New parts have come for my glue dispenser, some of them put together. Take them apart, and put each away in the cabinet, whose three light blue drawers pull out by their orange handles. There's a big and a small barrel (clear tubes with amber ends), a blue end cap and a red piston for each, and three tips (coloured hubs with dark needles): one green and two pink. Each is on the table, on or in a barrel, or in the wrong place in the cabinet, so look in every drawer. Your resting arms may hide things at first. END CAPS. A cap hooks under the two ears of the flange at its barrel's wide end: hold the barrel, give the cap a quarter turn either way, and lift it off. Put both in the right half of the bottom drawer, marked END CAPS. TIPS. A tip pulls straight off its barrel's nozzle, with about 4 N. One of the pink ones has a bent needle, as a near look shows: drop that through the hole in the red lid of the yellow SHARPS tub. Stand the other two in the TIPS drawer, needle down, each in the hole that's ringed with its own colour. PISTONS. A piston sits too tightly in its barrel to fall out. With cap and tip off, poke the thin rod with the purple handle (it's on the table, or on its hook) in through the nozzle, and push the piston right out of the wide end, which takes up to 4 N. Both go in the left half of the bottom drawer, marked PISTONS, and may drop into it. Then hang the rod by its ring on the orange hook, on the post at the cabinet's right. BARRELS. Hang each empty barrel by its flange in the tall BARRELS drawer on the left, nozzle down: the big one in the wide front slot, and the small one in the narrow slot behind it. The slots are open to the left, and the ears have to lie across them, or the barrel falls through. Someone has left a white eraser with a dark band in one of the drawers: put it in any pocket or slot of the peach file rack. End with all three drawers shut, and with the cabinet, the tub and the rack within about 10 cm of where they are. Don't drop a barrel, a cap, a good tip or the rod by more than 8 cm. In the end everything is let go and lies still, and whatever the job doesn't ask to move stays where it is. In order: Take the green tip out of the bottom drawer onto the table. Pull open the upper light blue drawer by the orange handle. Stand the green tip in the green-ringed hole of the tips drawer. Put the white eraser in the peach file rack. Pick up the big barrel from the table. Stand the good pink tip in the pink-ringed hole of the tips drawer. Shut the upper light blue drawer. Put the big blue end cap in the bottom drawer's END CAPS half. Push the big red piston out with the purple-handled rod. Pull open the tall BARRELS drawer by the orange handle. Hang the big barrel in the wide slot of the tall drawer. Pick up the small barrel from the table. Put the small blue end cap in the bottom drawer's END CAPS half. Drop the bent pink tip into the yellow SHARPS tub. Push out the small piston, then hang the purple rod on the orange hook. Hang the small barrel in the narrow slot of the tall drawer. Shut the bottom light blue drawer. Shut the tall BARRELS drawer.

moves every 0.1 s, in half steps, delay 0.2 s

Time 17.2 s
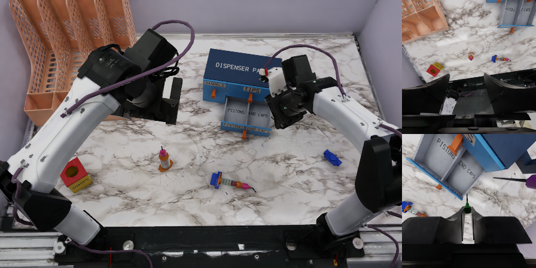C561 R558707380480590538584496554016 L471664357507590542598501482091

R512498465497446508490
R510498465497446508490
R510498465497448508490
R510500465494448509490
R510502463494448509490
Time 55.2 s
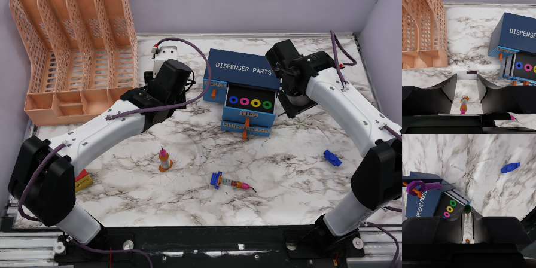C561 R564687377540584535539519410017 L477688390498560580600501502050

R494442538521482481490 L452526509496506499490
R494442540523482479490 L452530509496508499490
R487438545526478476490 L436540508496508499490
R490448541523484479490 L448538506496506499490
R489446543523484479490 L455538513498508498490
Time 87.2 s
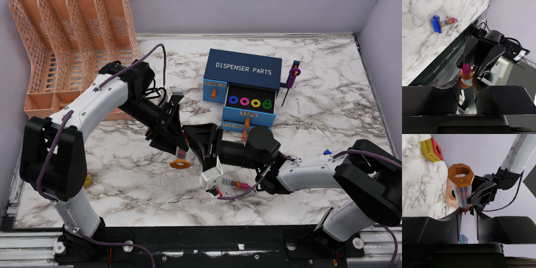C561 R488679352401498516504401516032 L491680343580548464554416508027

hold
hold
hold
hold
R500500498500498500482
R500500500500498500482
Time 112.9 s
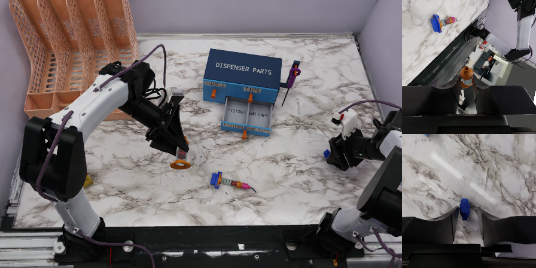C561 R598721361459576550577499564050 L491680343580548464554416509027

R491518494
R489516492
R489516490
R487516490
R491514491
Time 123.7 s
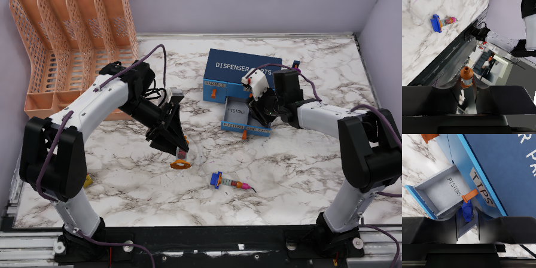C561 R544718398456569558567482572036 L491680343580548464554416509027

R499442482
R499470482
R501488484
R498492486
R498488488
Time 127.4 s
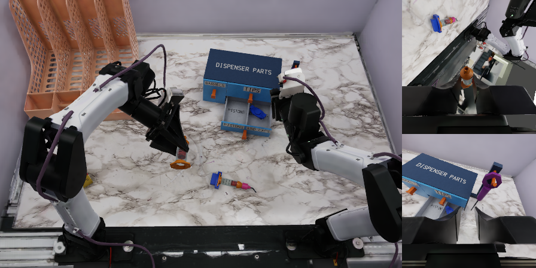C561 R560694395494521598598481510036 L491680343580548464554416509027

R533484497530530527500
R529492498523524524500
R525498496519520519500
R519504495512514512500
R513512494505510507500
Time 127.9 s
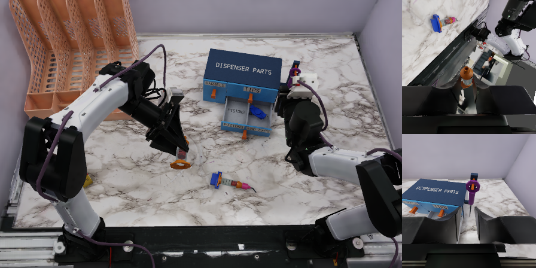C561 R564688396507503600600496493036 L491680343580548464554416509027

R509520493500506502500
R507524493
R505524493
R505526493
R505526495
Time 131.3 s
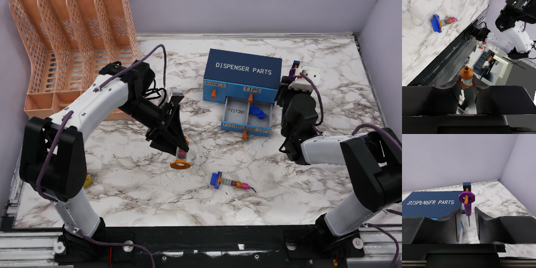C561 R566688403517499599599501483036 L491680343580548464554416509027

hold
hold
hold
R498498500502498500464
R498498500502498500464
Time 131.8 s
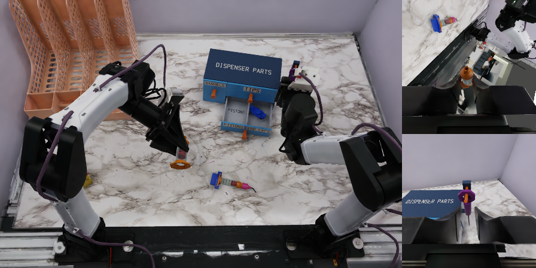C561 R567688404517500599599500483036 L491680343580548464554416509028

R500498500502498500477
R498500500500498500487
R498500500500500500487
R498500500500500500487
R498496500
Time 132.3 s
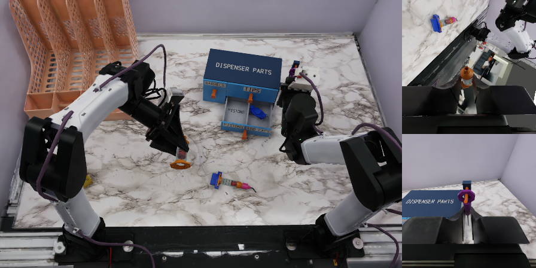C561 R567688404517500599599500483014 L491680343580548464554416509028

R498494500
R498488498
R497482493
R496482485
R494482477
R495482469
R495490465
R495500465
R499504467
R499504469
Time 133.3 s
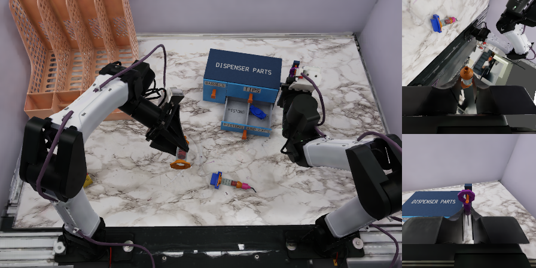C561 R566686401515499599599501485014 L491680343580548464554416509028

R499502467
R501502470
R503502470
R504502472
R504504476
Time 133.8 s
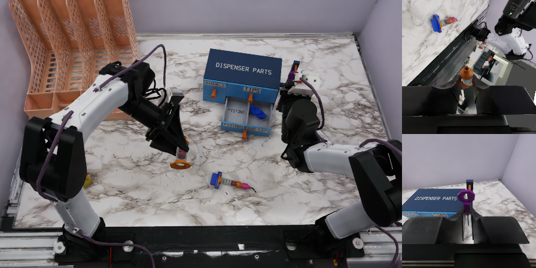C561 R565686398515499599599501485014 L491680343580548464554416509028

R505504481
R507504483
R507506483
R506506485
R504506485
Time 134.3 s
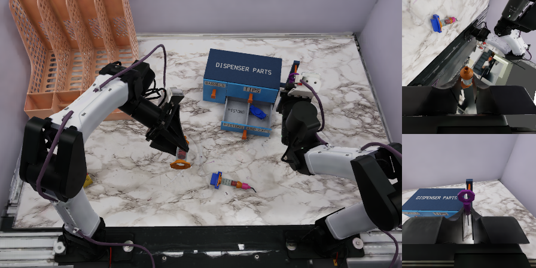C561 R564685397515499599599501485014 L491680343580548464554416509028

R504504488
R503502492
R503502496
hold
hold
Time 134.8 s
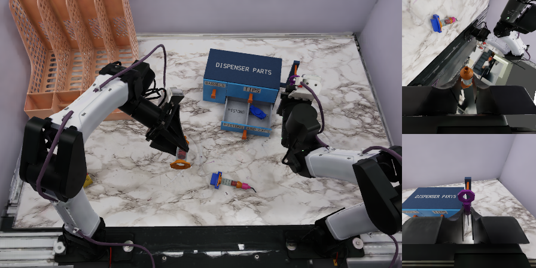C561 R565686395517499599599501484014 L491680343580548464554416509028

hold
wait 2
R497494491500496502490 L507502509506502499490
R495488483498492502490 L513506518515502496490
R490470462495484503490 L528512539530504492490
R482452449493476507490 L541516559542506490490
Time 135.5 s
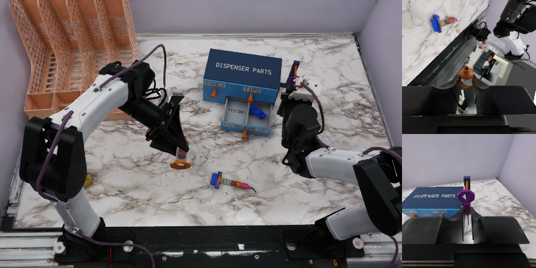C561 R565686394517500599599500483014 L491680343580548464554416508028

R468442446489468508490 L552520571552508490490
R455446452482460509490 L556524582556508489490
R456478473479466505490 L544524570546506493490
R444474497475462504490 L542524569544504493490
R437466512475462504490 L542522569546504493490
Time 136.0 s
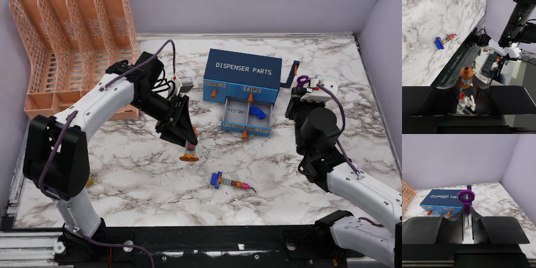C561 R564673384505499600600504495014 L497682350582549471548413488028

R436454518479462507490 L542520567546504493490
R432444532482462509490 L544518568546504493490
R435454540482464509490 L544518570546504491490
R435454553482466509490 L545518572548504491490
R451466539486474510490 L537514560542504492490
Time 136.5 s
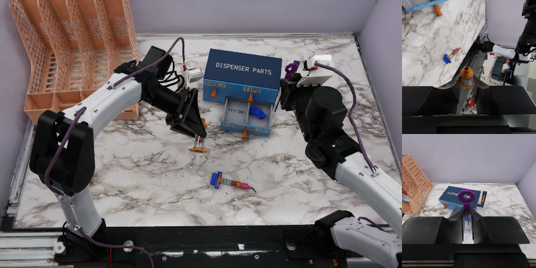C561 R554664386485509598599506515015 L503685358584551479544415470028

R453460543490476511490 L537512560544504493490
R453458551492476511490 L539512563546506491490
R447448569492476511490 L544512570550506492490
R459456556494480509490 L539512561544506493490
R461460555494482509490 L540512565546504491490
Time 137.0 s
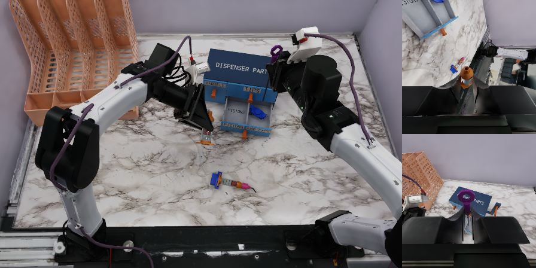C561 R545658395470517594595510528015 L507687364585550486540420456028

R461460557494482509490 L544510570550504490490
R459454566496482510490 L545510572552504490490
R464458563496484510490 L554514581558506489490
R470468552494486509490 L561512591567508486490
R483474534497490508490 L565512599573508483490
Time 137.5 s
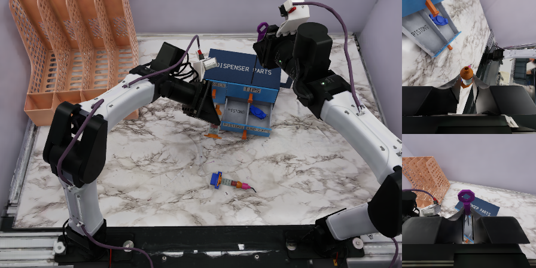C561 R537652407461520590592513537015 L513690371587549492535427441028

R490478523499494508490 L569510604578508482490
R498484512499496506490 L568506606578506482490
R500482510501498506490 L567500602576506482490
R502480512503498507490 L553492585565504486490
R502478514503498507490 L549488576559502485490
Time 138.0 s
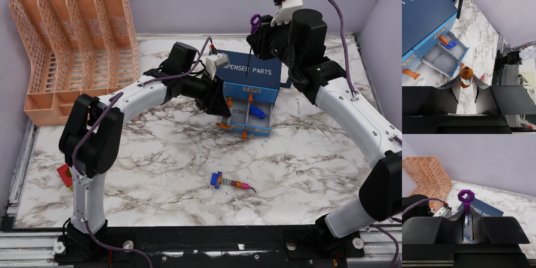C561 R533651410457522587590515541015 L522696382590544500527446420028

R502480512503500507490 L544486570555502486490
R499486508 L542486567551500488490
R497496504 L536488556542500490490
L533488550540500490490
L531486547538500492490
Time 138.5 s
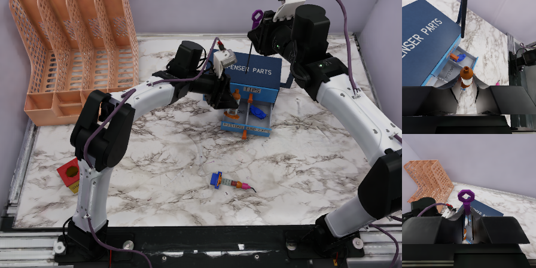C561 R534649412456520587589517541015 L527698391592538506521463410028

L527484545534498491490
R500496500 L524486538530498492490
R500500498 L519484533523496494490
R498506498 L518486529521496495490
R499514496 L518488529521496495490
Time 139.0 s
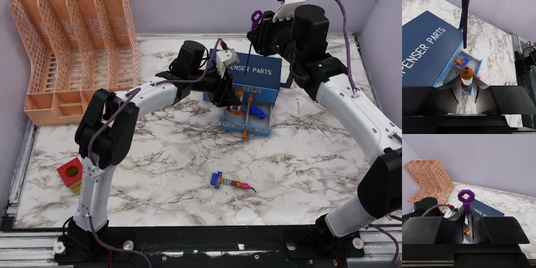C561 R534649412456520587589517541015 L529698393593535508519470406028

R499516494 L516488527519496495490
R499524492 L514488525517498497490
R500528490 L509490518513498496490
R500526490 L506490513509498497490
R502522490 L501494504
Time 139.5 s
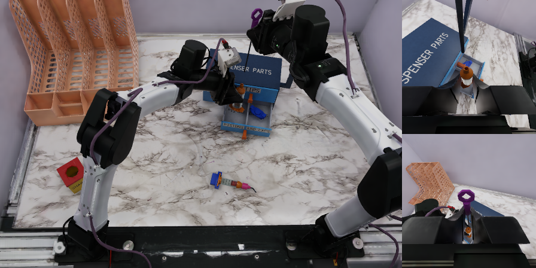C561 R533649413455518588589517542015 L531698396593534511520476405028

R502518490
R501518492
R500518490 L499502496
R502514490 L499502496
R503504492 L499502496
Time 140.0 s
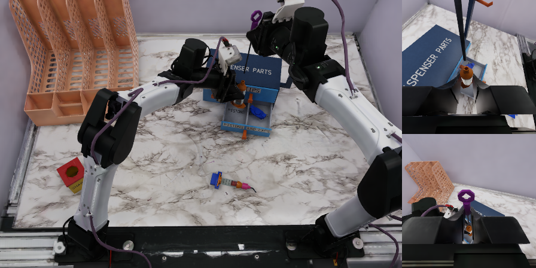C561 R533651413455519588589517542015 L532696398594532513521479404028

R503494494 L499502496
R503490496 L499502496
R502490498 L499502496
R502496500 L499502496
R500500500 L499502496
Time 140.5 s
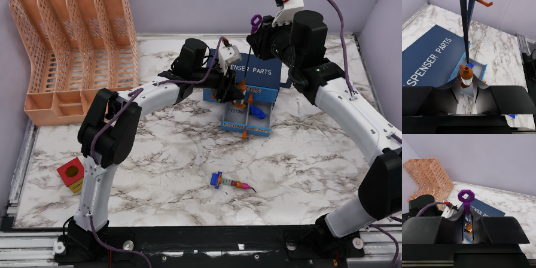C561 R534652412456520587589517542015 L532696398594532513521479404028

L498502498
L499502496
R500502502 L498502498
R500506502 L498502498
R498510502 L498502498
R495514503
R495516503
R495514503
R495510503
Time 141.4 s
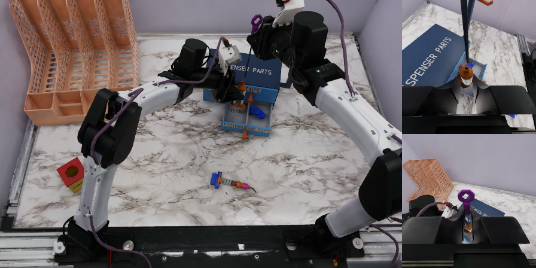C561 R534652412456519588590517541015 L532697397594533513521479404028

R493510503
R495508503
R496508501
R494510501
R496510501
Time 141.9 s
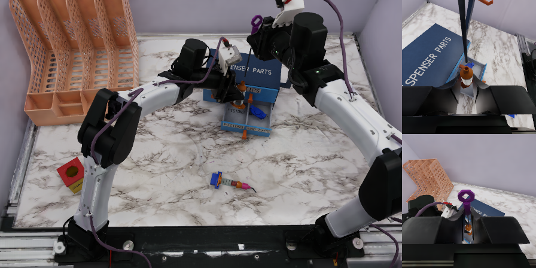C561 R534653412456519588589517541015 L532697397594533513521479404028

R496510501
R496508501
R498508502
R498508502
R498508502
R499508504
R500506502
R500504502
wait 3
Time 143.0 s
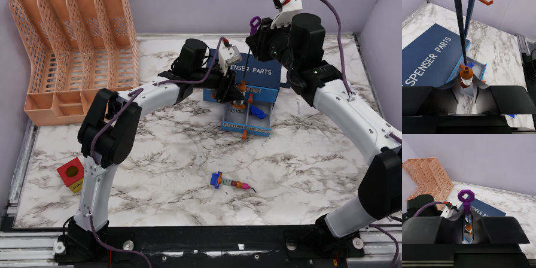C561 R533654412456520588589517541015 L532697397594533513521479404028

R500502500
R500504498
R500508498
R499514496
R499514496
R499512496
R499508496
R499506494
R499504494
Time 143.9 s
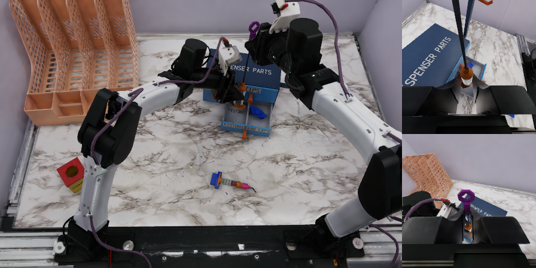C561 R533658411456521587589518541015 L532697397594533513520479404028

R501498494
R501490496
R502484498
R502484498
R503484496
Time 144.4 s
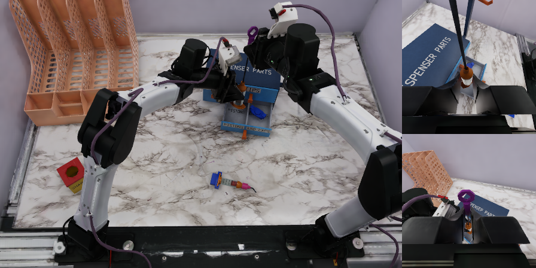C561 R533661411456522587589518541015 L532697397594533513520479404028

R503484496
R502484498
R503484496
R502484498
R502484498
R502488498
R500494498
hold
R500504500
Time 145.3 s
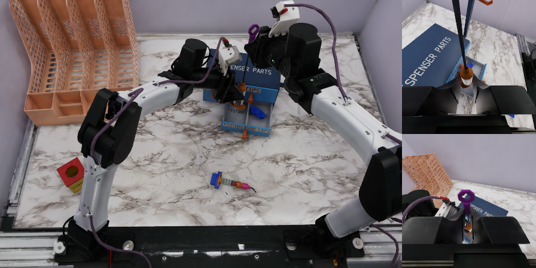C561 R533659411456519588590518541015 L532697397594533513520479404028

R500506500
R498506500
R500506500
R500506500
R500506500
R498506500
R498506500
R500504500
R498510498
R499516496
R497528493
R497536491
R495536491
R497532491
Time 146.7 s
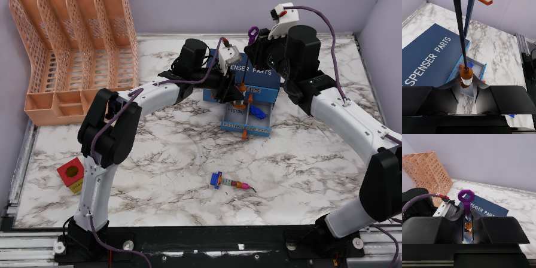C561 R533661410456521587589517541014 L532697397594533513520479404028

R497528493
R499524494506502503490
R499524494506502503490
R497528491
R497528491
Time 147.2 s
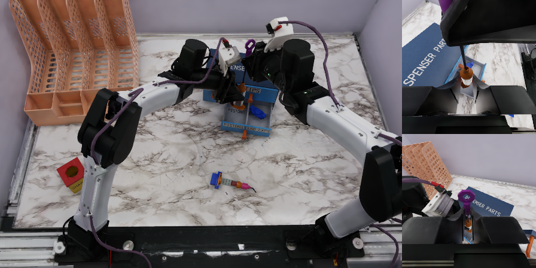C561 R532670408455522587589518542014 L532697397594533512520478404028

R497530493
R497530493
R497532493
R498528498
R498522500
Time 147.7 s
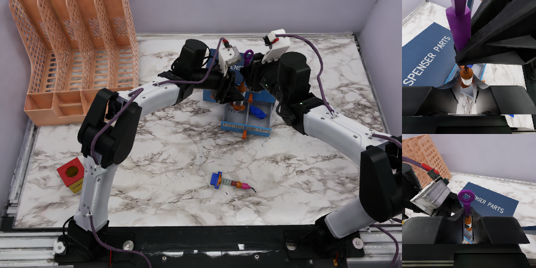C561 R531677406455521587589517542015 L532697397594533512520478404028

R499514504
R499512504
R499510506
R499510506
R499500508
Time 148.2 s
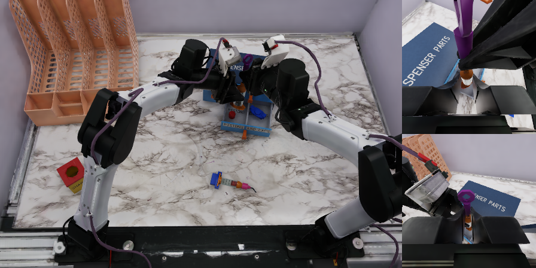C561 R531679405455520587589517542015 L532697397594533512520478404028

R500490510
R502468514
R503444519
R506420525
R510408528
R508406524
R509404522
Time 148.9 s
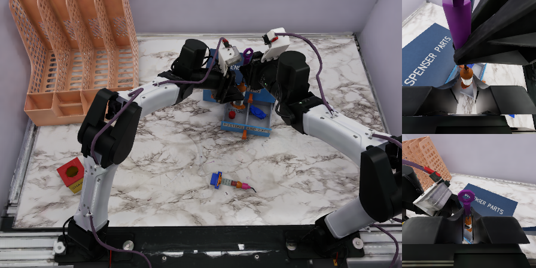C561 R531674407456520587590516541015 L531697397594533513521479404028

R509408518 L503500496
R509412518 L503498496
R508432513 L503498496
R506452511 L503498496
R505482507492498501490 L503498496
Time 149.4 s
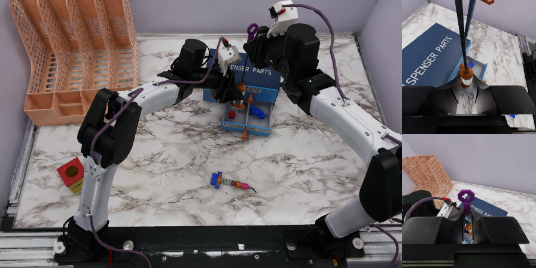C561 R532656411457517588590516541014 L531697398594533514521479405028

R507502507492498499490 L503498496
R505506507492498499490 L503498496
R505502507 L503498496
R505498509
R505492509
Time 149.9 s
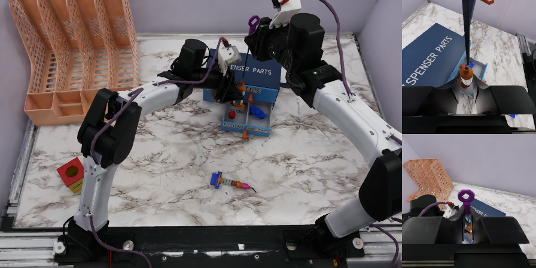C561 R532653411456519588590516541014 L531697398594533513521479405028

R505490507
R503494505
hold
hold
hold
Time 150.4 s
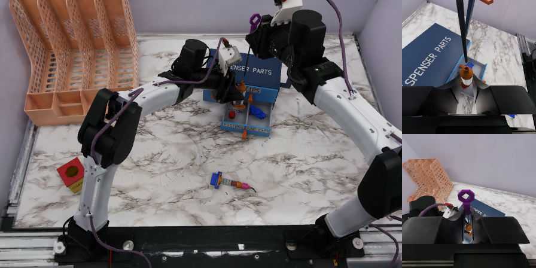C561 R533652412456520587589517542015 L532697397594533513521479404028

hold
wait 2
R509498493496500499490
R516498486490500496490
R535500469479500491490
R550502453472500485490
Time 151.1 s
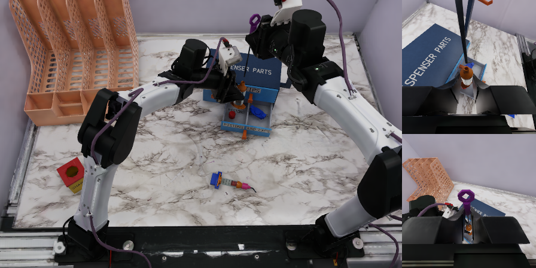C561 R533652412455521587589517542015 L532697397594532513520479404028

R563514437463500480490
R571526424459498477490
R553524431467496481490
R552534429465494480490
R550544429465494480490
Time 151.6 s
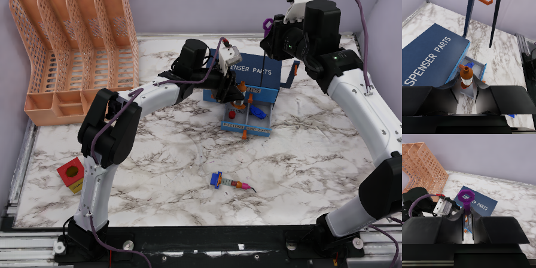C561 R543654407460539583592517537014 L532697397594533513520479404028

R547542432466494483490
R553546431466496483490
R554548429466494483490
R549542435468494483490
R551546433468494483490
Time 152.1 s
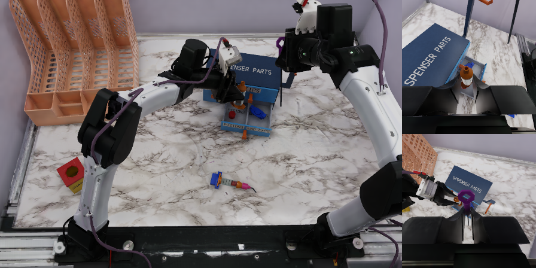C561 R553662399465560572593515533015 L532697397594533513520479404028

R551548431467494481490
R549550435468494483490
R551558433464494482490
R553564433462494482490
R548564437464494482490
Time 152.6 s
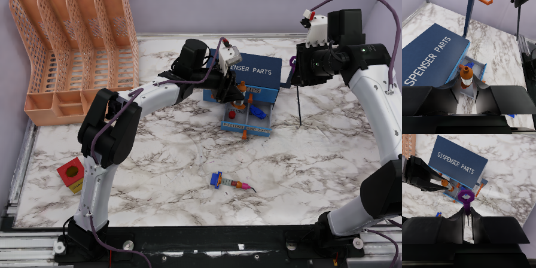C561 R563670390471575559594512531015 L532697397594533513520479404028

R551574435460494482490
R553582431459494479490
R553584433459496479490
R556590428457498479490
R556590428457496479490
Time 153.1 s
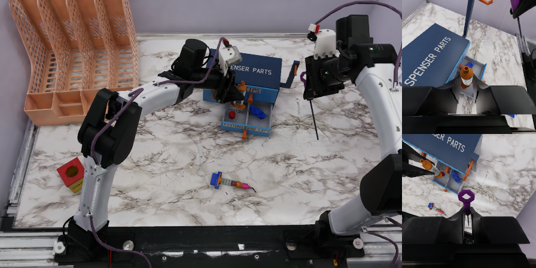C561 R572678383477585547595509530015 L532697397594533513520479404028

R558590426457496479490
R558592426455496479490
R556594428455496479490
R554596426456496481490
R554596426458496481490
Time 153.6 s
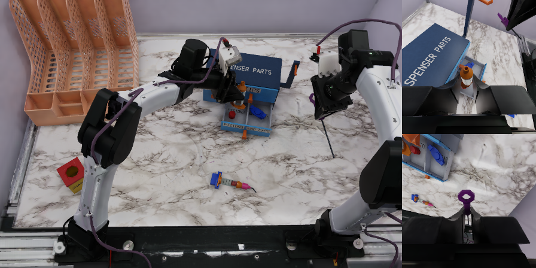C561 R582691376486595529596506528015 L532697397594533513520479404028

R552596427460496482490
R551594435462496482490
R536572451472494485490
R533574455474494486490
R529578456478494486490
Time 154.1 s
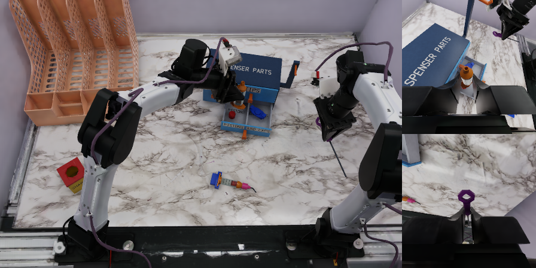C561 R590707367494599510596504527015 L532697397594533513520479404028

R528580454478496488490
R521584457479498491490
R516578464485496494490
R511562471489496494490
R507548471491496494490
